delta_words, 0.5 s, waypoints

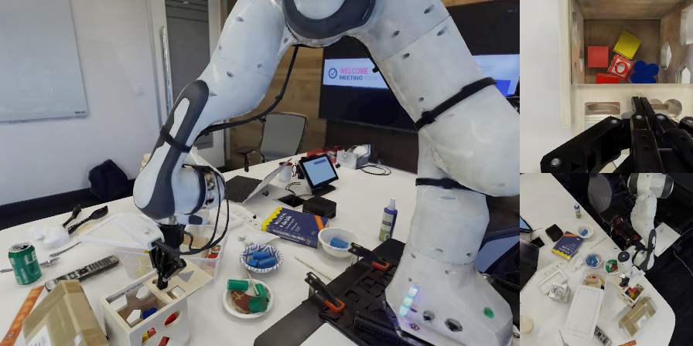R -225 490 560, -15 98 -16, -76 -1 64, 3. Camera 635, 1 33 94, 100 -3 0

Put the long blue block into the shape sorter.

R right 40 up 30 away 30 tipright 1 open 46
